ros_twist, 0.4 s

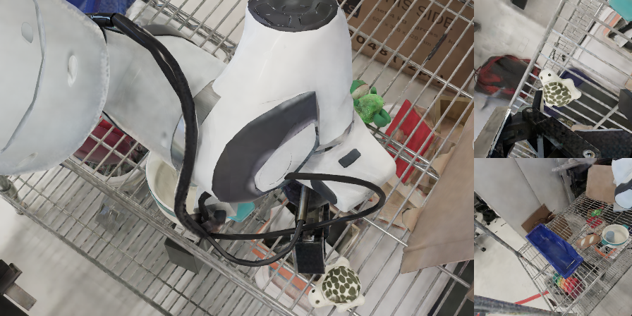R 601 -138 73, -9 -24 -97, 83 51 -21, 82. Camera 323 -244 912, 32 26 -91, 62 -78 0

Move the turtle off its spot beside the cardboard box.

twist: {linear: {x: -0.001, y: -0.070, z: -0.015}, angular: {x: 0.17, y: -0.10, z: 0.50}}
gripper: {position: 0.082}
